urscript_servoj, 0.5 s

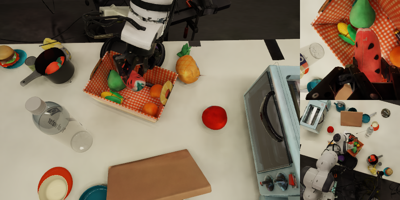R joints -16 16 -13 -133 -28 161 -8, 488 -299 144, 8 -32 -94, -9 94 -32, 43. Camera 806 -366 631, -42 16 -89, 38 92 -2
servoj([-0.2868, 0.2854, -0.2328, -2.3249, -0.4944, 2.8051, -0.1432])
rq_move(130)

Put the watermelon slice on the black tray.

servoj([-0.2861, 0.0026, -0.2684, -2.5495, -0.6209, 2.6043, -0.1715])
rq_move(244)
